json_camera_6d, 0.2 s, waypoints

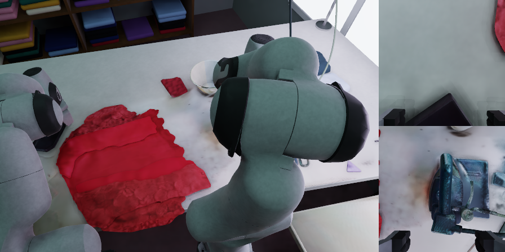R 214 -90 967, 0 58 82, 85 -44 30, 65. L -590 -38 1191, 2 60 80, 73 54 -42, 78. Camera 979, 0 -58 -82
{"right": {"position": [0.214, -0.090, 0.967], "rotation": [-0.532, -0.691, 0.490, 0.847, -0.437, 0.303], "gripper": 0.065}, "left": {"position": [-0.590, -0.038, 1.191], "rotation": [0.688, -0.590, 0.423, 0.726, 0.544, -0.421], "gripper": 0.078}}

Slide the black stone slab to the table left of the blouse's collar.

{"right": {"position": [0.214, -0.090, 0.967], "rotation": [-0.532, -0.690, 0.491, 0.847, -0.437, 0.304], "gripper": 0.068}, "left": {"position": [-0.592, -0.037, 1.205], "rotation": [0.671, -0.607, 0.426, 0.742, 0.546, -0.389], "gripper": 0.078}}
